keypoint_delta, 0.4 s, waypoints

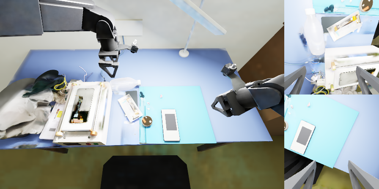R 274 390 194, -13 95 29, 91 0 42, 59. L -117 397 359, 0 98 -21, 4 -21 -98, 92. Base. Camera 587, 0 86 50, 100 0 0

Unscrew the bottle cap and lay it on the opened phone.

R500500500496500498504500502 L519605510505529553496481548 B500500500
